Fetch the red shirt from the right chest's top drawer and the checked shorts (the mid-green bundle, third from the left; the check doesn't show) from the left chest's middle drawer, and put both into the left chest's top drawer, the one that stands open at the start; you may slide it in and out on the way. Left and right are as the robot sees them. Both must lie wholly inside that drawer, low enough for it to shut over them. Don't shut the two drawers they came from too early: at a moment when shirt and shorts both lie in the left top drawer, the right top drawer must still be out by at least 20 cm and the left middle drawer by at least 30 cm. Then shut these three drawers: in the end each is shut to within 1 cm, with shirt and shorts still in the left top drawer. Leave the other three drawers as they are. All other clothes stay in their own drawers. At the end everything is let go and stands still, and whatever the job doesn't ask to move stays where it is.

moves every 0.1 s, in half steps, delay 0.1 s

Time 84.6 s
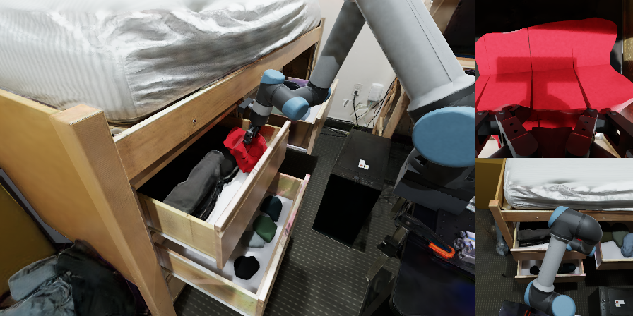C537 R513636460478597511544500590061

R503506497497500499518
R502504499500500500507
hold
hold
hold
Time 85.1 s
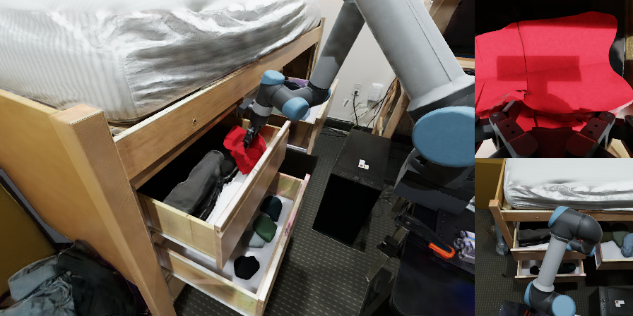C537 R514636459478597510544500590085

hold
hold
hold
hold
R507480496
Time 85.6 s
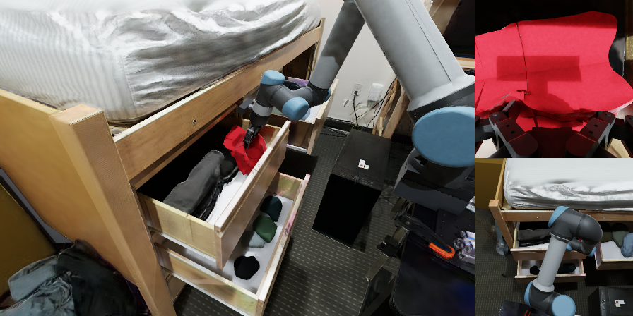C537 R514636459478597510544500590085

R513460494
R518438492
R519430494501500504500
R522418490504500507500
R526410489506500511500
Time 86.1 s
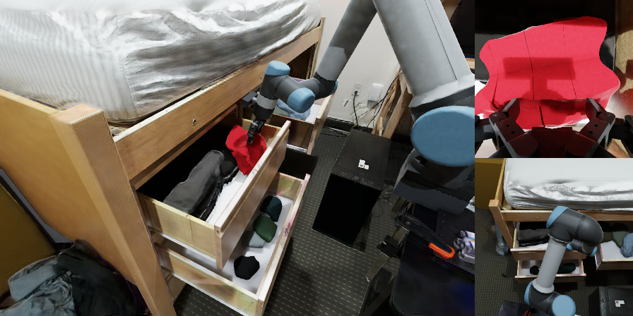C537 R518625457477597510544501590085

R517436494504500507500
R506466500
R497492503
R497494503
R497494503
